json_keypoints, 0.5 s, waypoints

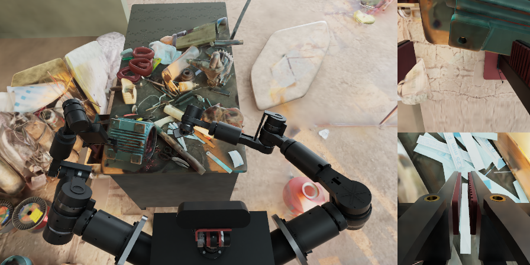R 535 127 52, 44 14 -89, 30 -95 0, 6. L 376 463 181, 1 1 -100, 0 -100 -1, 86. Camera -141 22 1213, 51 1 -86, -2 -100 -2
{"right": {"points": [481.9, 110.5, 158.3, 530.6, 139.5, 51.7, 538.6, 114.3, 51.7]}, "left": {"points": [374.3, 462.5, 300.6, 375.7, 410.5, 180.3, 375.6, 516.1, 180.9]}}

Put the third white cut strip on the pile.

{"right": {"points": [478.4, 107.3, 143.8, 525.0, 144.4, 37.5, 537.7, 104.2, 37.5]}, "left": {"points": [374.4, 462.6, 300.4, 375.8, 410.5, 180.1, 375.5, 516.1, 180.8]}}
